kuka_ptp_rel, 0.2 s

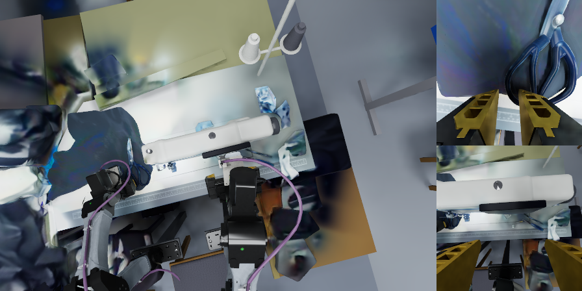R joints -14 76 97 -83 -5 -10, 268 -210 305, 47 -3 -88, -4 -100 1, 93. L joints 10 95 54 -39 0 0, 304 213 27, 16 3 -99, 16 -99 0, 27. Camera 309 -182 952, 8 -2 -100, -24 -97 0

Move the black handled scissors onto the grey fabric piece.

L: PTP_REL {A1 0.01, A2 0.55, A3 -0.44, A4 0.88, A5 0.05, A6 0.00}
L: GRIP(26.7)
